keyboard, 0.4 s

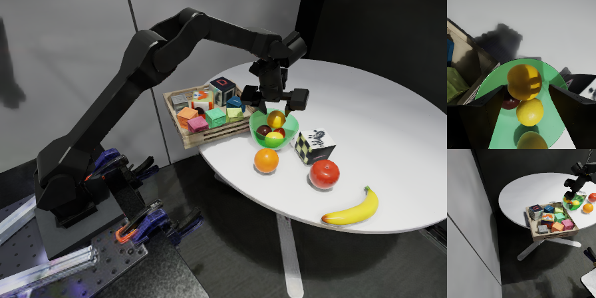R 165 400 568, 30 92 24, 88 -18 -44, 62. Camera 501, 0 70 71, 100 0 0

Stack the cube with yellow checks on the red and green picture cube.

> a3 r21 s2 z3
